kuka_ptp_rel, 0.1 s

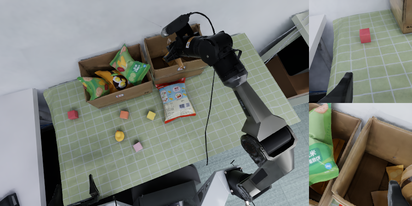R joints 15 121 -123 5 54 -14, 557 -151 284, 63 22 -75, 41 -91 7, 19. L joints 5 0 1 0 23 10, 174 314 179, 93 8 -36, 1 -98 -18, 100. Camera 236 3 763, 25 -7 -97, -26 -97 0

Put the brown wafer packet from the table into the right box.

R: PTP_REL {A1 -0.71, A2 1.45, A3 -1.64, A4 0.49, A5 -1.00, A6 0.32}
R: GRIP(16.2)
